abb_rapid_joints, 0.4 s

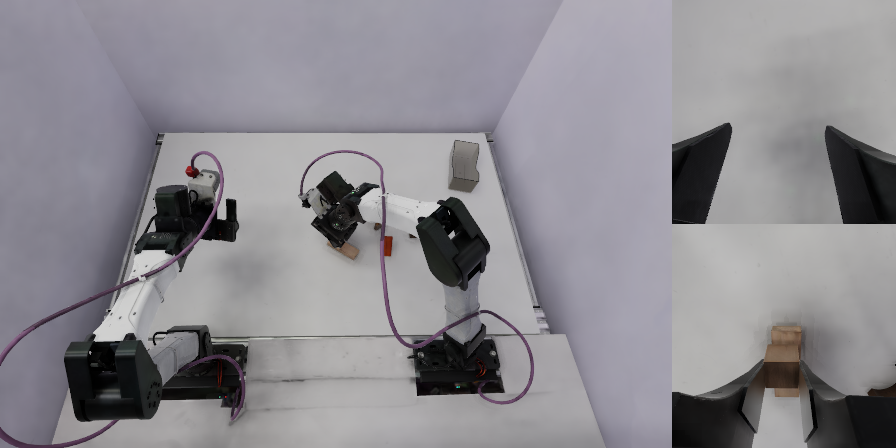R joints 41 114 80 -35 -6 -13, 312 -22 42, 21 31 -93, 83 -56 -1, 30. L joints 1 60 40 -19 12 6, 306 277 154, 76 -20 -61, -22 -97 5, 91. Camera -177 15 940, 51 -4 -86, -2 -100 3
T_ROB_R: MoveAbsJ [41.1,114.1,79.9,-34.5,-5.8,-13.3], vmax, fine, tool0;
T_ROB_R: g_MoveTo 30.2;
T_ROB_L: MoveAbsJ [0.5,59.8,40.3,-18.8,12.2,5.9], vmax, fine, tool0;
T_ROB_L: g_MoveTo 90.8;

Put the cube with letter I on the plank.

T_ROB_R: MoveAbsJ [40.9,114.3,79.9,-34.3,-5.6,-13.3], vmax, fine, tool0;
T_ROB_R: g_MoveTo 66.5;
